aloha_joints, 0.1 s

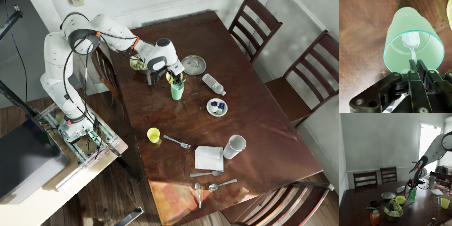R joints -2 23 -22 -121 -2 157 37, 580 -273 152, 16 -24 -96, 82 57 -1, 9. Camera -47 -800 1296, 33 32 -89, 71 -71 1
[-0.027, 0.405, -0.383, -2.117, -0.028, 2.738, 0.645, 0.10]

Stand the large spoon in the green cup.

[-0.063, 0.453, -0.351, -2.100, 0.010, 2.768, 0.617, 0.00]
